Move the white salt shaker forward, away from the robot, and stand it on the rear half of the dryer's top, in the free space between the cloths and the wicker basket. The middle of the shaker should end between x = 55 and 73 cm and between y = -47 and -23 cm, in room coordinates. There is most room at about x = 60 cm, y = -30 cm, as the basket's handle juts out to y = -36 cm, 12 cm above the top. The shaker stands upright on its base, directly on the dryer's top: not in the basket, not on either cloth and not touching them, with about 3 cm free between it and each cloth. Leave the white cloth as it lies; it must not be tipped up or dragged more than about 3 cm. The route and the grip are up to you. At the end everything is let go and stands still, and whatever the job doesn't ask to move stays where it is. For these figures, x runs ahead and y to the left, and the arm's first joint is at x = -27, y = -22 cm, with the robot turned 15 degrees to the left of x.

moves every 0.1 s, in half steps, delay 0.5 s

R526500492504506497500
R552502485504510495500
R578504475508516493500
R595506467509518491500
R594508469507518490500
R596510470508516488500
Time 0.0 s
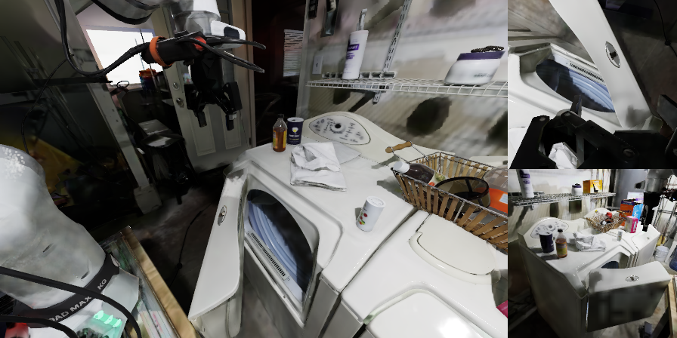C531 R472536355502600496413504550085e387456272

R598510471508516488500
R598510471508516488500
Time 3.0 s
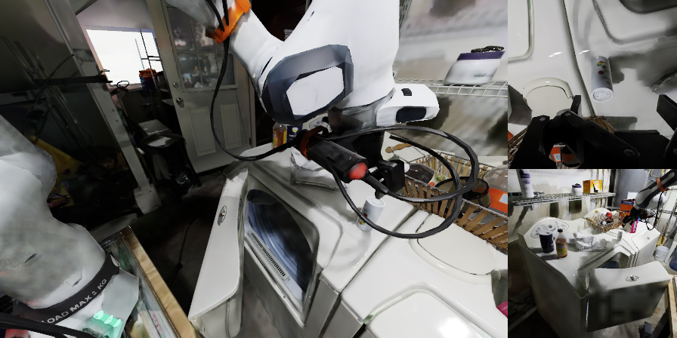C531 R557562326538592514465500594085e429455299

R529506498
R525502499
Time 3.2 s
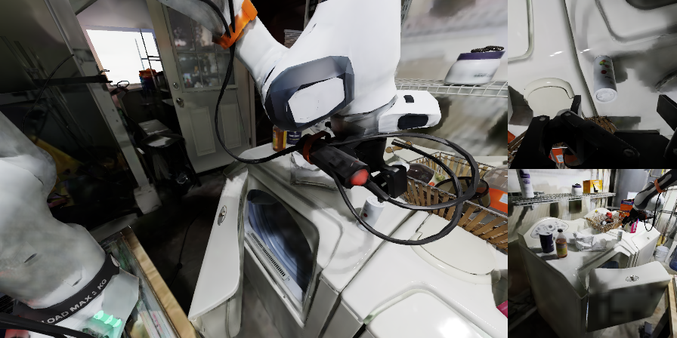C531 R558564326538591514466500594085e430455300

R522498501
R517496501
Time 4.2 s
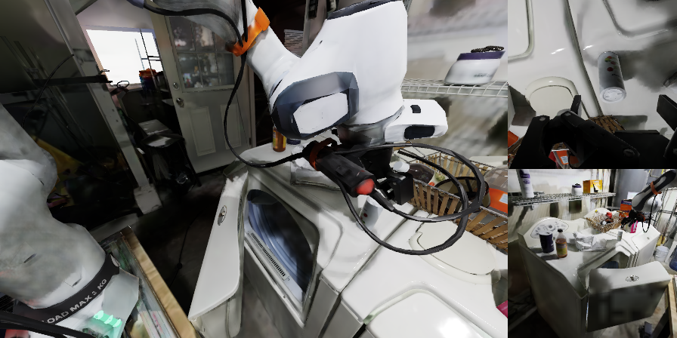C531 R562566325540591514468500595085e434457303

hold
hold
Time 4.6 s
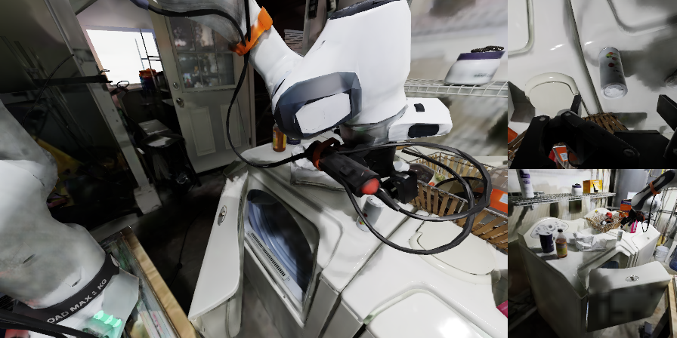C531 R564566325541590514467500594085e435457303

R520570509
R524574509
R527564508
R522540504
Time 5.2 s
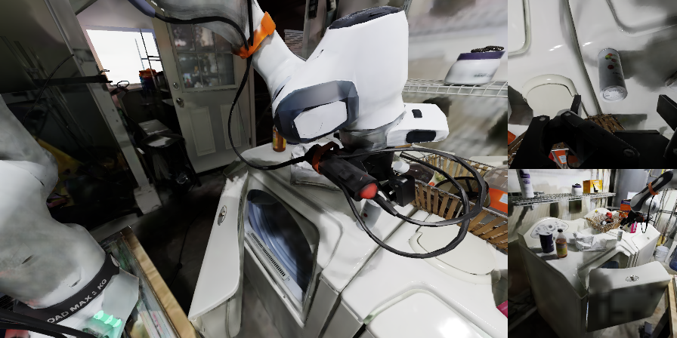C531 R564569326541590515467499594085e437458305

R515518505
R515518505
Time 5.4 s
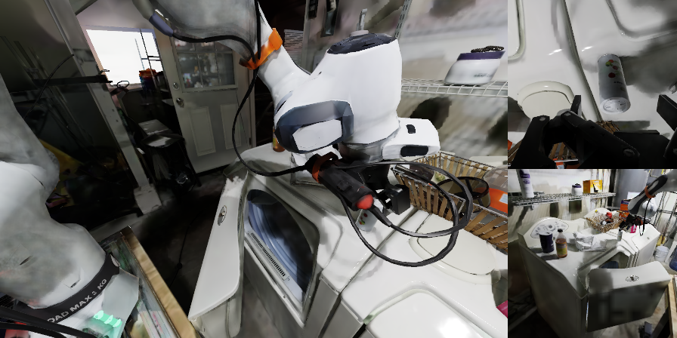C531 R565575327541590515467500594085e441460307

R514518504
R514518504
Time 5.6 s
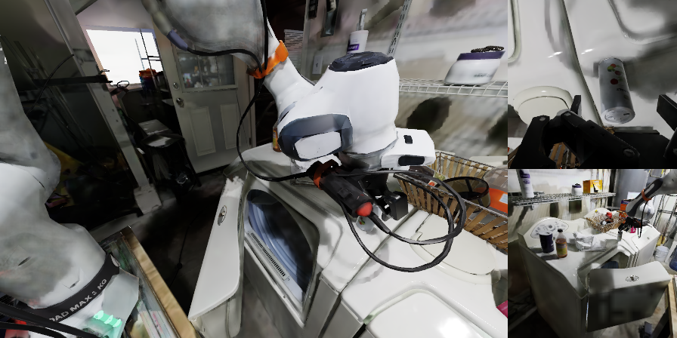C531 R567579327541590514467500595085e444462308

R514516504
R512514503
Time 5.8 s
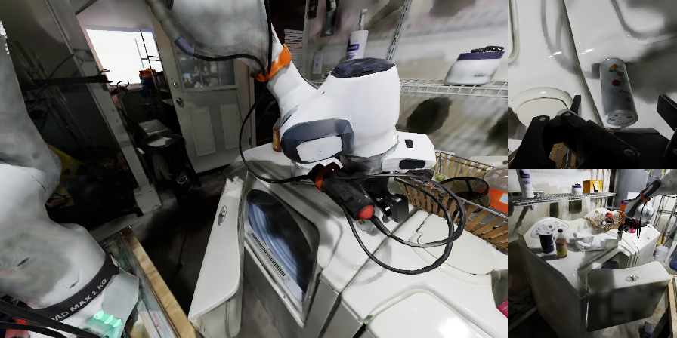C531 R568581327541590514467500595085e445463309

R509508504
R505504503
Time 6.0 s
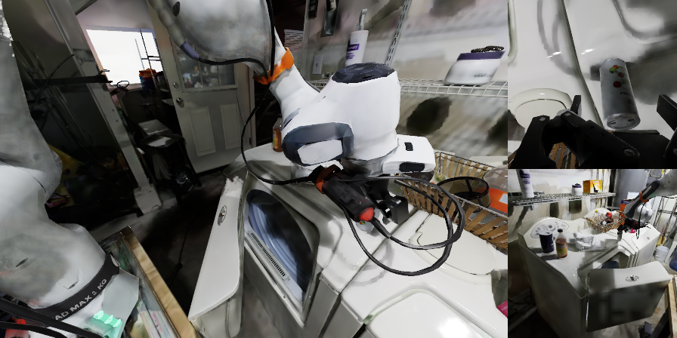C531 R569582328541590514467500595085e447464310

R504500502
R504498502
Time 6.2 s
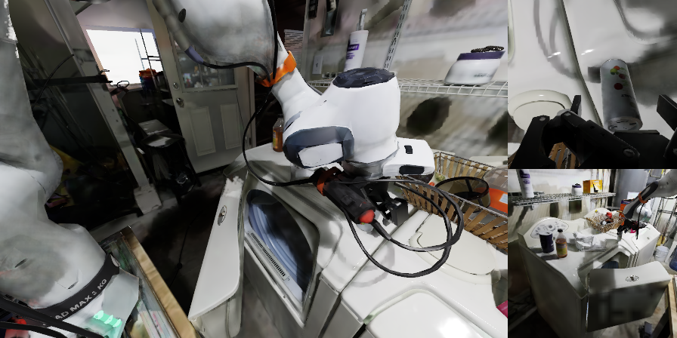C531 R569584328541590514467500595085e448465310

R504496502
R502498501
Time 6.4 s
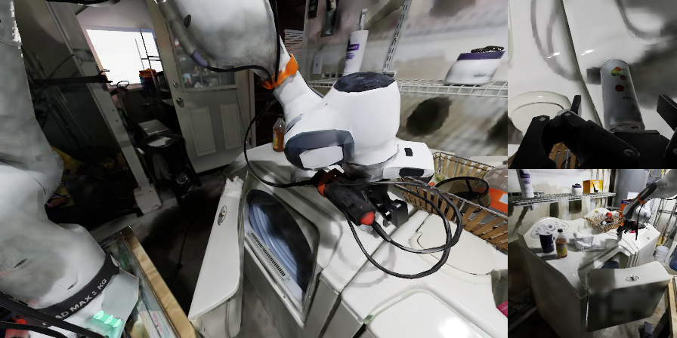C531 R570585328541590514467500595085e449466310

R501498503
hold
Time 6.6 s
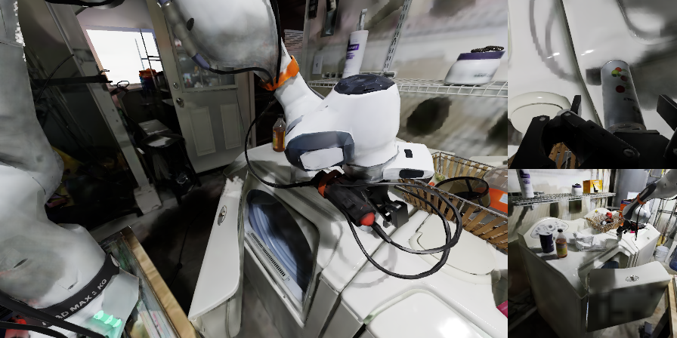C531 R570585328541590514467500595085e449466311

hold
hold
hold
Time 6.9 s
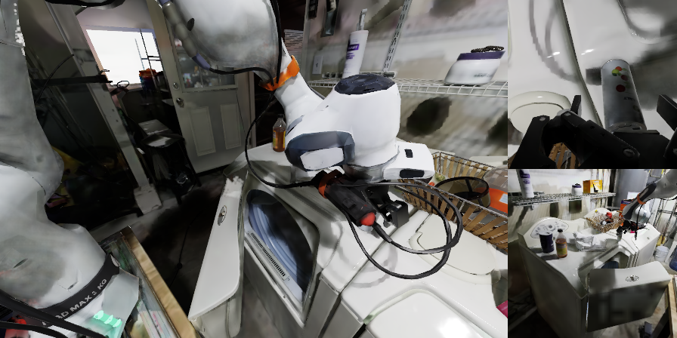C531 R570585328541590514467500595085e449466311

R500500500500502500460
R500500500500502500460
R500500500500502500460
R500500500500502500460
R498500499500502500460
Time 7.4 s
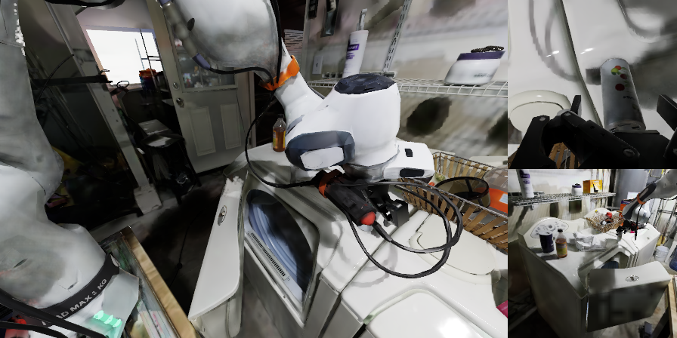C531 R571585328541590514467500594085e449466311

R498500499500502500460
R499482502500502500460
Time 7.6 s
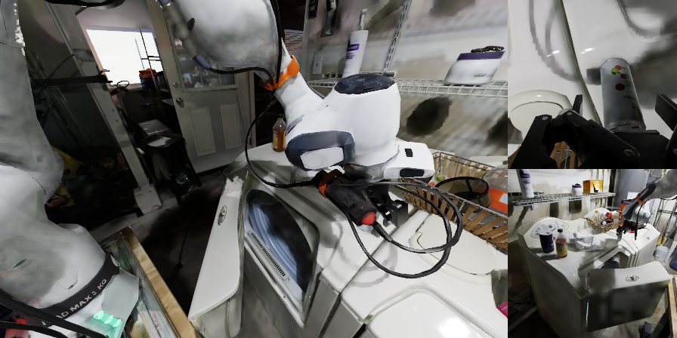C531 R571585328541590514467500594077e449466311

R498466504500502500460
R499438522500500500460
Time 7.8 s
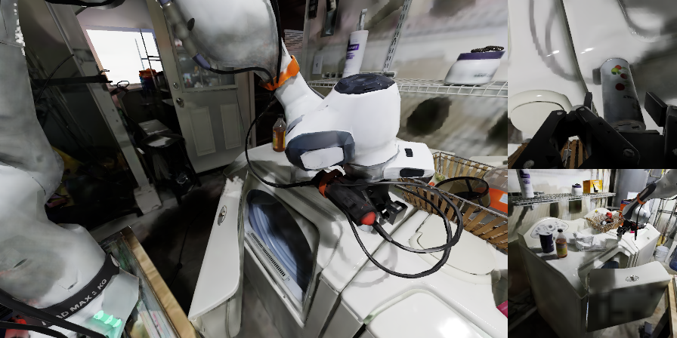C531 R571585328541590514467500594057e449466311

R496414540500500500460
R493410561501498503490
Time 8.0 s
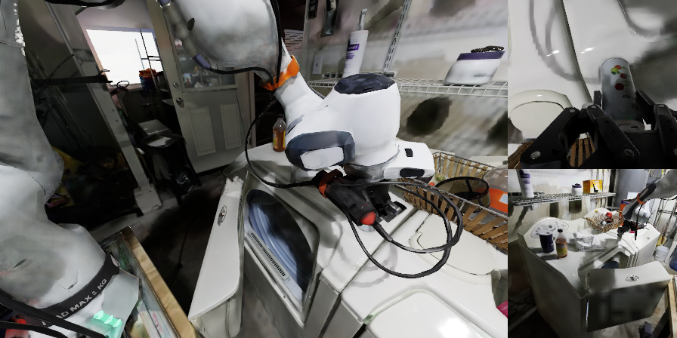C531 R571585328541590514467500594042e449466311

R492416574
R492428578502496505490
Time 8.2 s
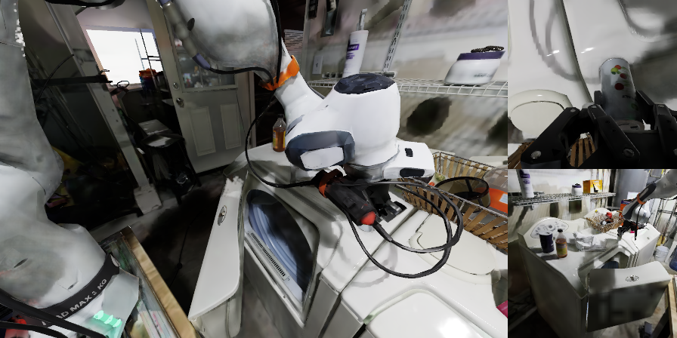C531 R571585328541590514467500595041e449466311

R500446580
R507458579
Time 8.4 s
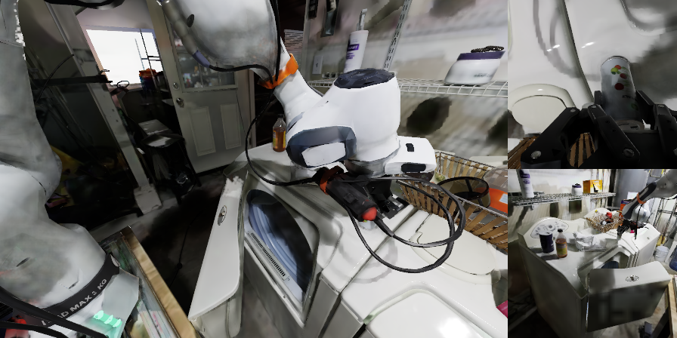C531 R572582330542590513468501595041e448465311

R513466579498498504490
R524478580
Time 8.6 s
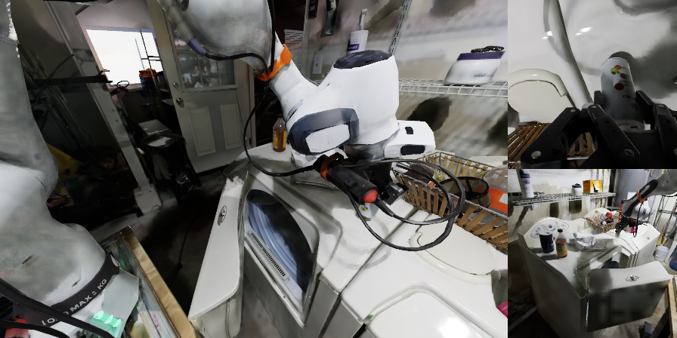C531 R573577333543589513467502594041e446464312

R533486580496498503490
R539492581496498505490
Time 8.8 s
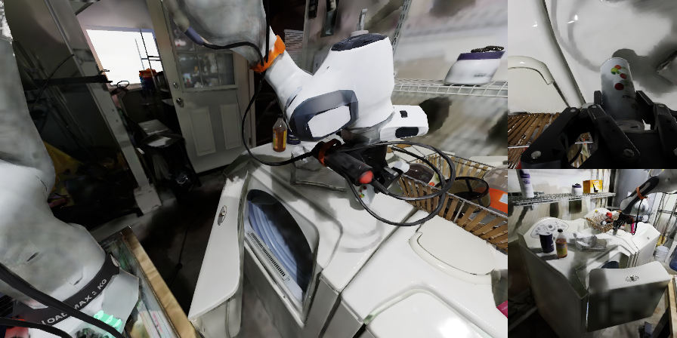C531 R573571342543589515466500594041e444463313

R547498579496498505490
R553500580496498503490
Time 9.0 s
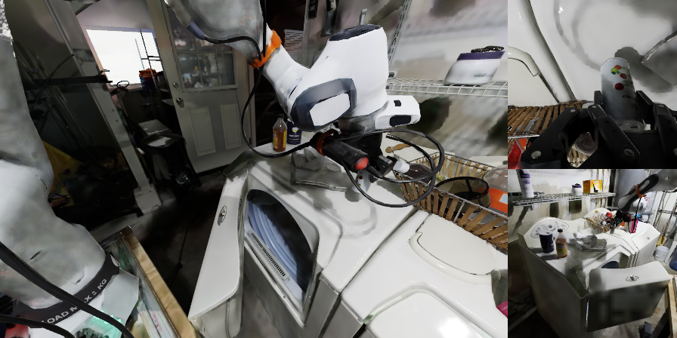C531 R573568349542589517465499594041e443463314

R555502579496498503490
R560508579495498502490
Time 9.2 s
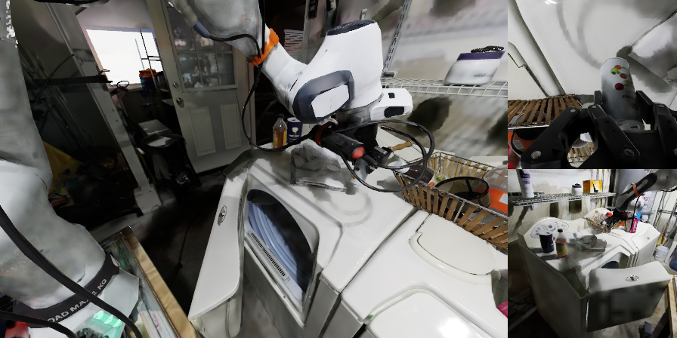C531 R574566356542589518464499593041e444464316

R563510578
R567514578495498502490
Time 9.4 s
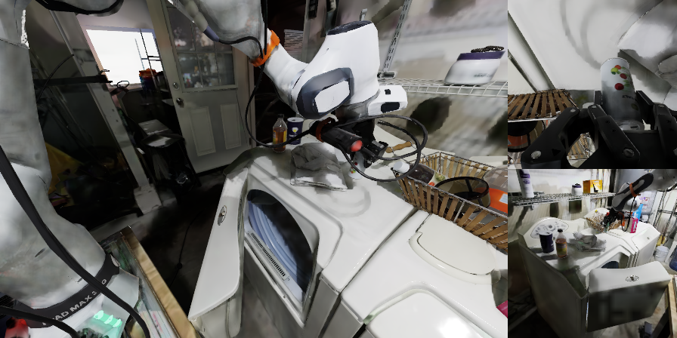C531 R576565362541589518463499593041e446466319

R571522574
R574528568496498503490
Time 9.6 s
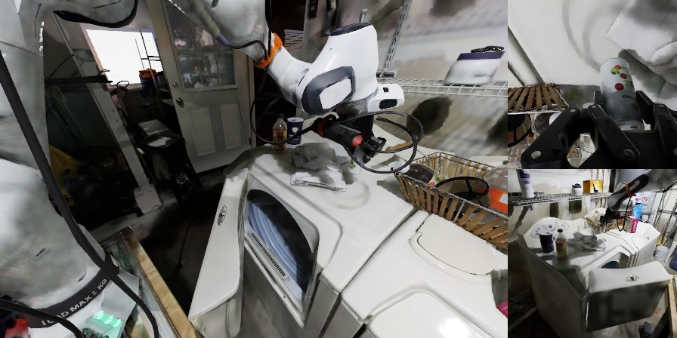C531 R578565367541589518462499592041e447469321

R574532559
R562524538
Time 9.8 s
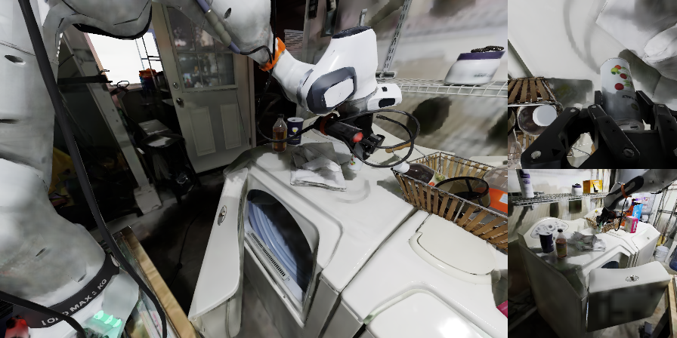C531 R582566375541589519460499592041e451473325

R554526526
R543526516
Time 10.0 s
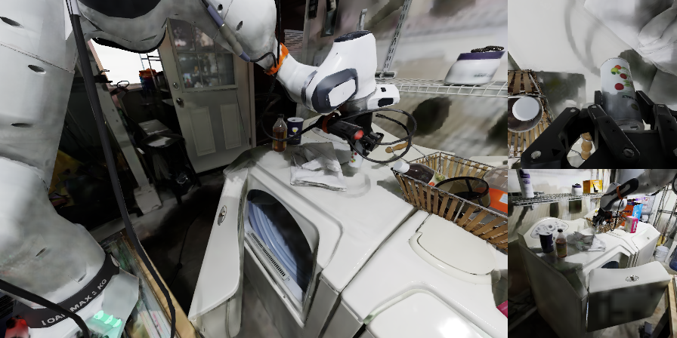C531 R585567380541589519460499592041e454477328

R536526513
R531522510
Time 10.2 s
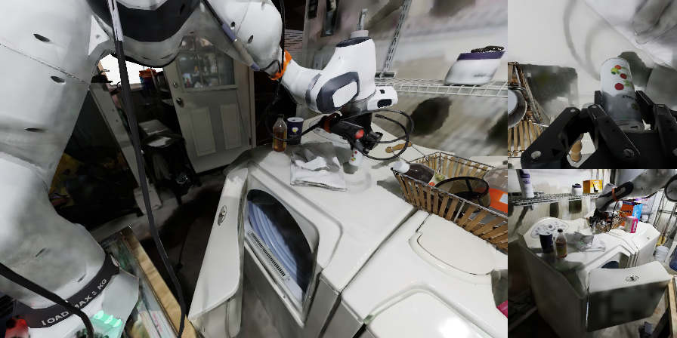C531 R590570387540590519458499591041e458484331

R525518507
R522512506
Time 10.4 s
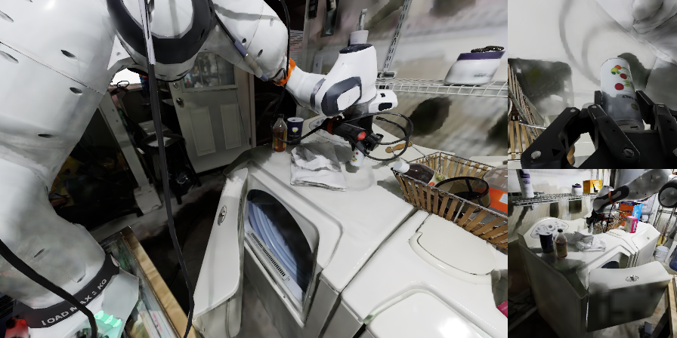C531 R594572390540590519458500591041e462489333

R519510502
R517508501
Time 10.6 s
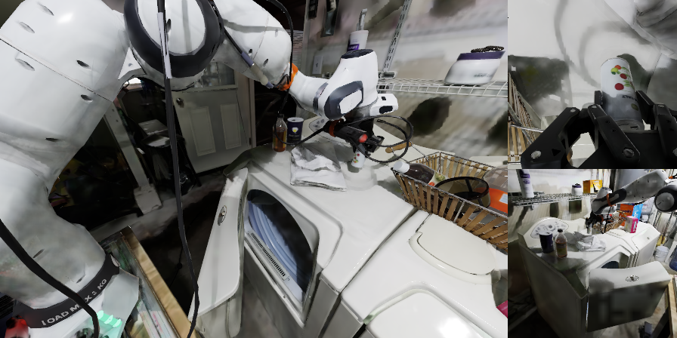C531 R596575392540590519458500591041e464493334

R515506501
R515506501
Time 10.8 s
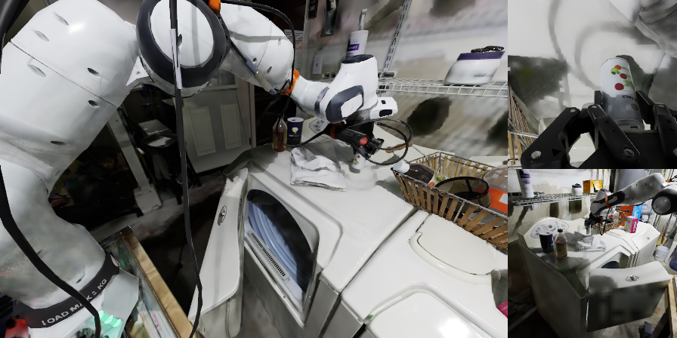C531 R598578393540590519458500591041e466497335

R512502497
R512498494
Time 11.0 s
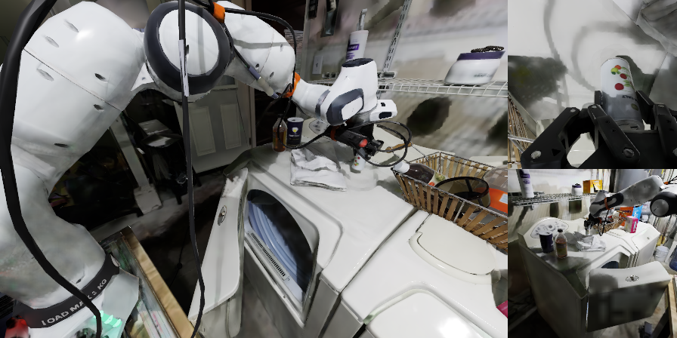C531 R599579394540590519458500591041e467499335

R508494493
R506492492
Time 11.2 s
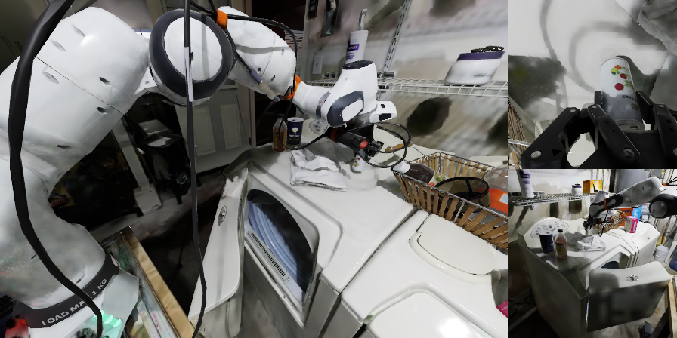C531 R599580395540590519458500591041e467500335

R504490491
R504490491
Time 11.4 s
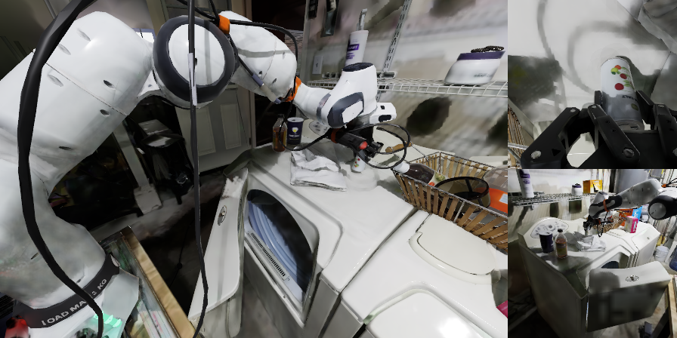C531 R600582395540590519458500591041e468502336

R503492493
R503496493
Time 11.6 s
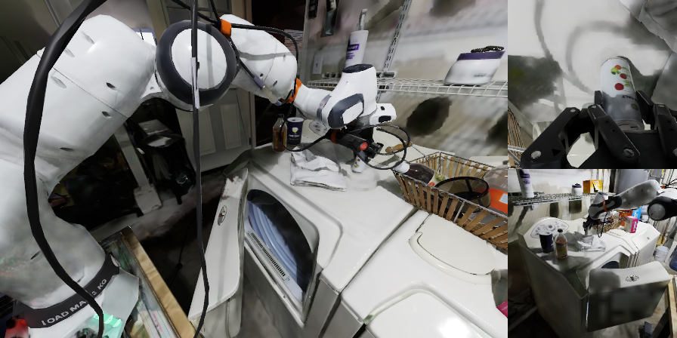C531 R601582395540590519458500591041e468503336

R502498496
hold
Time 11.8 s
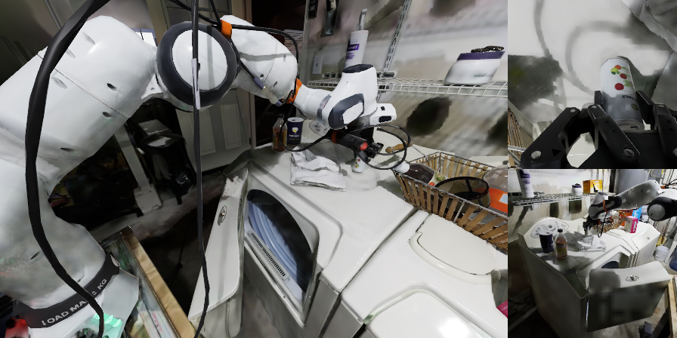C531 R601582395540590519458500591041e469503336

hold
hold
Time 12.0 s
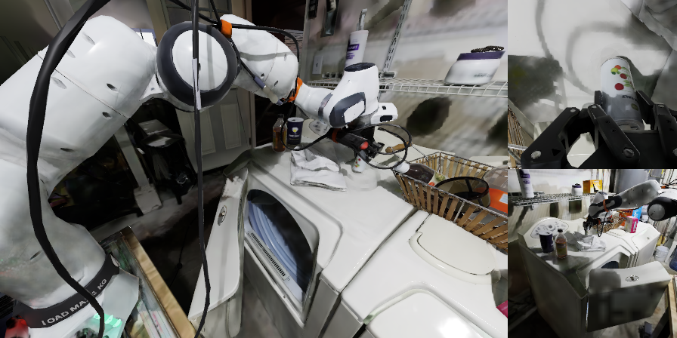C531 R601581395540590519458499591041e469503335

hold
hold
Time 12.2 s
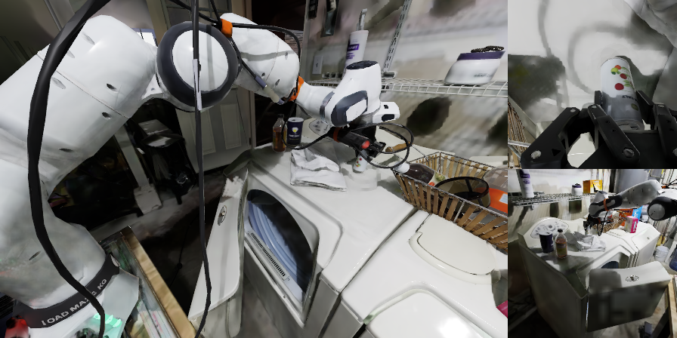C531 R601581395539590518459499591041e469503335

hold
R500508500
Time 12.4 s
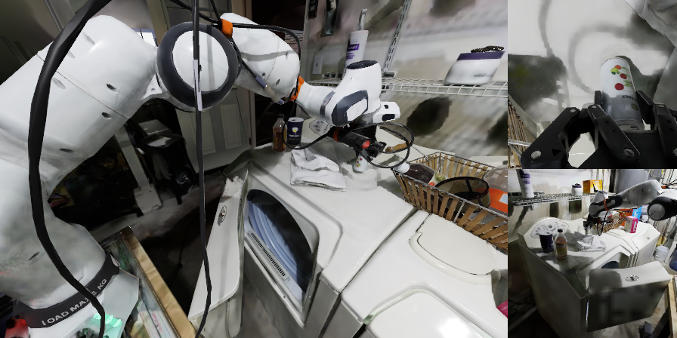C531 R601581394539590518459500591041e469503335

R500514500
R500518500
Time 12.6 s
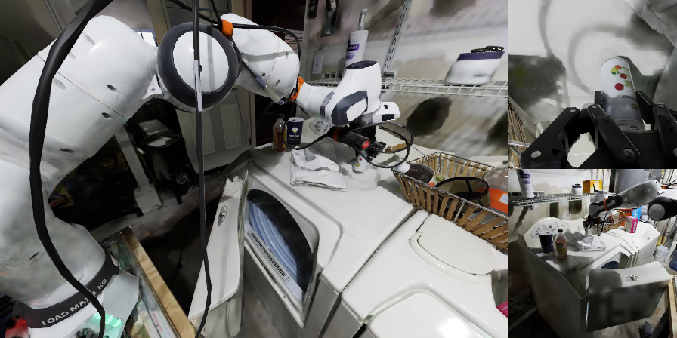C531 R601581394539590518459500591041e469503335

R502520501
R502514501
R503512504
R505512504
R505508503
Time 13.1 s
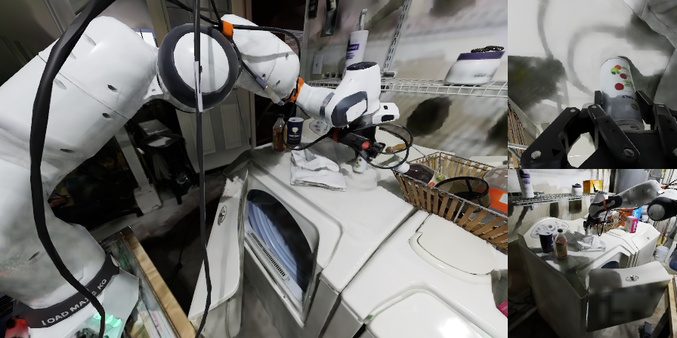C531 R601582394539590518459500591041e469504335

R505504503
R507502503
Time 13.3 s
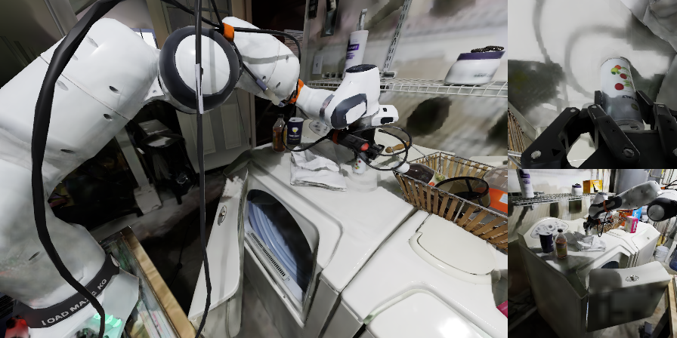C531 R601584394538591517459500591041e470504335

R507500503
R507500503
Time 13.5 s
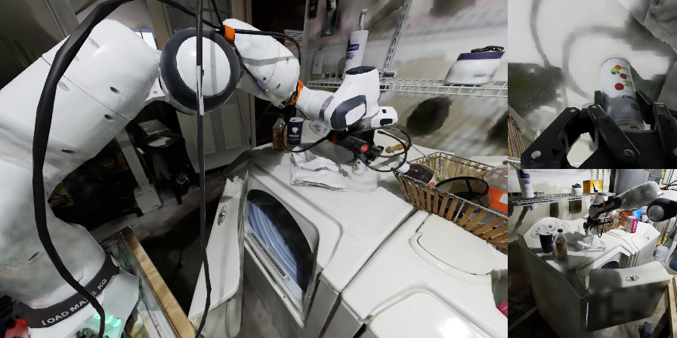C531 R601585394538591517459500591041e470505335

R507500503
R505500503
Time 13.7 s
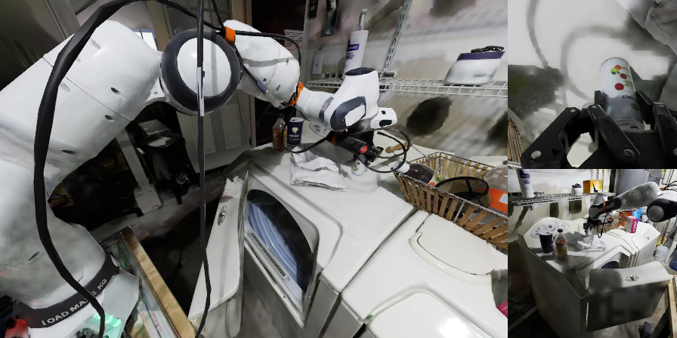C531 R600586394538591517459500591041e470505335

hold
hold
hold
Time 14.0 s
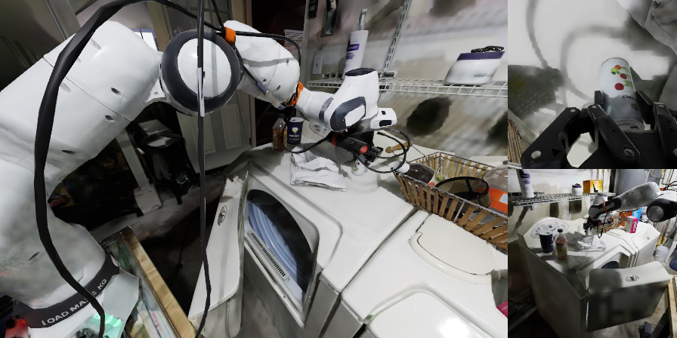C531 R601586394538591517459500591041e470505335

hold
R498500499500500500524
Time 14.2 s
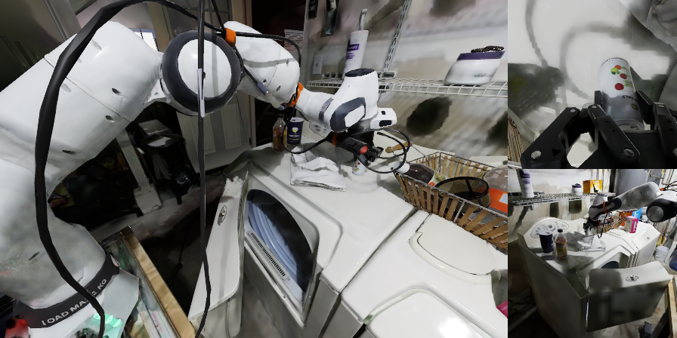C531 R601586394539591517459500591041e470505335

R498500499500500500524
R498498499500500500524
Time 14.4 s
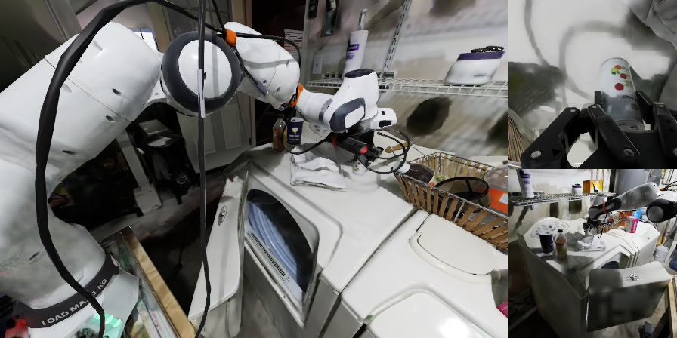C531 R601586395539590518459500591041e470506335

R496500498500500500517
R487482494500500500508
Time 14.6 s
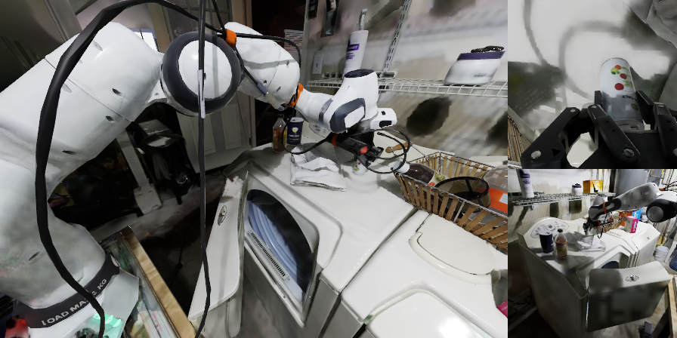C531 R601586395540590518459500591041e470506335

R478462490
R461424484
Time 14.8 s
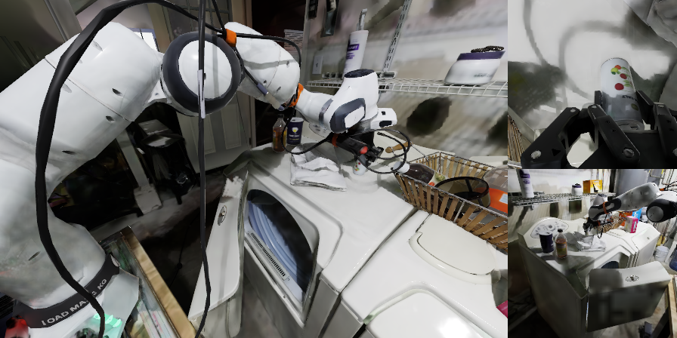C531 R602585395540590518459500591045e470506335

R445392476
R434364471498498504520
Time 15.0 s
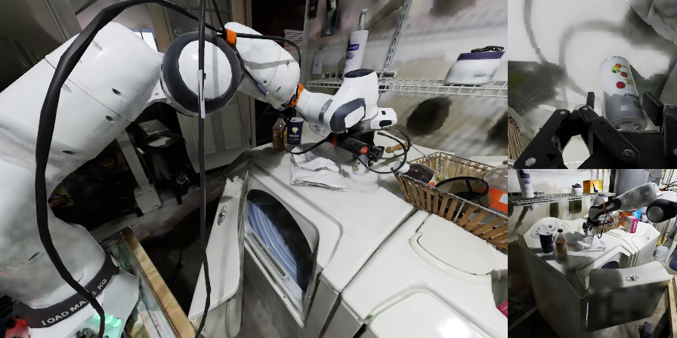C531 R602585395540590518459500591061e470506335

R426352465495498506520
R433398464494498508517
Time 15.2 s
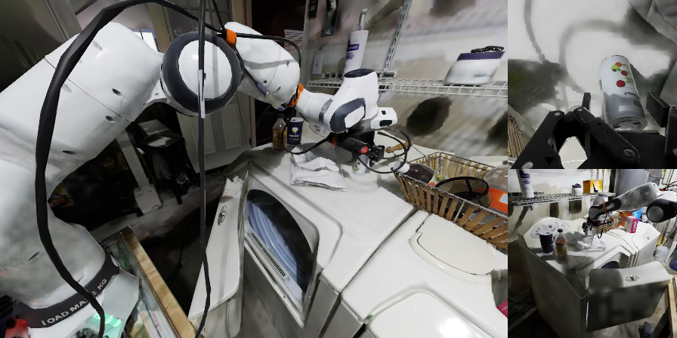C531 R602585395541590518459500591065e470505335

R445446467494498508507
R458490471492500507500
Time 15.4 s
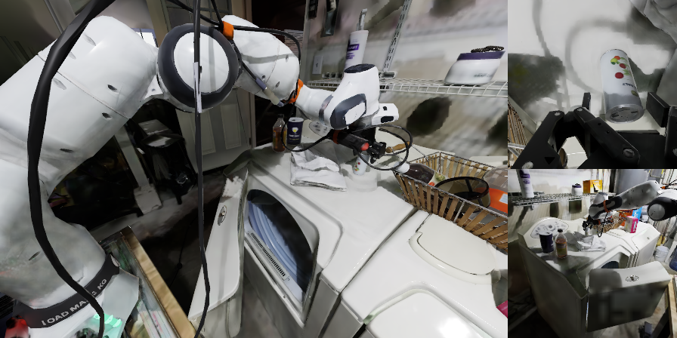C531 R602580395542589519459499591065e469502335

R469514477492500507500
R475516482491500505500
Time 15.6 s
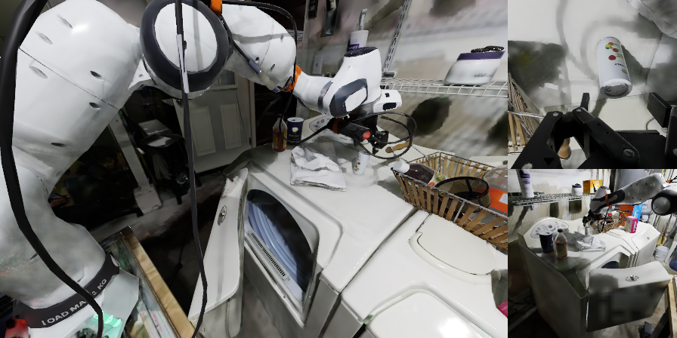C531 R600569395543588520459499591072e466495333

R479510483494500504500
R484502488
